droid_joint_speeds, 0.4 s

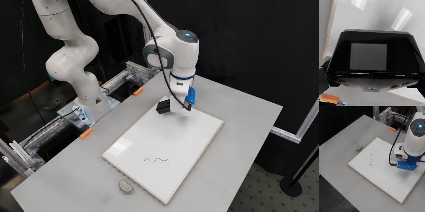R joints 13 0 4 -141 -1 134 38, 431 132 92, -11 -5 -99, 42 -91 0, 49. Camera 781 -366 667, -48 53 -70, 79 61 -9

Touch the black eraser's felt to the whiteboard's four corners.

[-0.02, -0.26, -0.13, -0.34, 0.27, 0.58, -0.85, 0.93]
